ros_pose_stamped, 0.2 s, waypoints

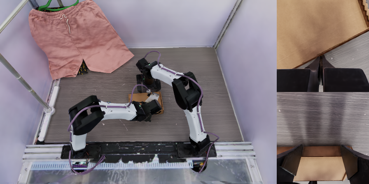R 364 -67 24, 23 1 -97, 7 -100 1, 85. L 202 -49 18, 51 -22 -84, -43 -90 -3, 0. Camera -170 -9 944, 50 0 -87, -1 -100 -1
right_pose: {position: {x: 0.3643, y: -0.0670, z: 0.0240}, orientation: {x: -0.993, y: -0.035, z: -0.116, w: 0.001}}
right_gripper: {position: 0.0845}
left_pose: {position: {x: 0.2020, y: -0.0491, z: 0.0177}, orientation: {x: 0.934, y: -0.214, z: 0.283, w: 0.051}}
left_gripper: {position: 0.0000}

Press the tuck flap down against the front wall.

right_pose: {position: {x: 0.3643, y: -0.0670, z: 0.0240}, orientation: {x: -0.993, y: -0.035, z: -0.116, w: 0.000}}
right_gripper: {position: 0.0849}
left_pose: {position: {x: 0.2032, y: -0.0482, z: 0.0227}, orientation: {x: 0.909, y: -0.206, z: 0.355, w: 0.071}}
